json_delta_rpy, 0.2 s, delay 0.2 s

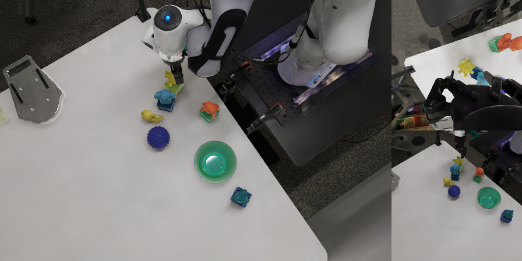R 362 -235 158, -1 -3 -100, 32 95 -3, 88. Camera 548 164 1212, -11 -16 -98, -83 56 0

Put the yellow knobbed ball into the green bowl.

{"arm": {"rotation": {"roll": -0.2, "pitch": 0.2, "yaw": 0.0}}}
